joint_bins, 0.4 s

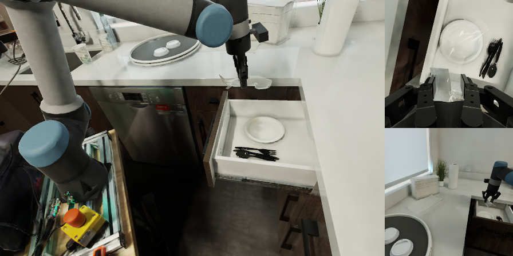R joints -259 -72 99 -123 -91 12, 244 -573 71, 0 -12 -99, -100 2 0, 36. Camera -351 -446 420, 73 10 -67, -1 -99 -16

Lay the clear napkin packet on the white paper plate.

117 180 126 74 128 119 0
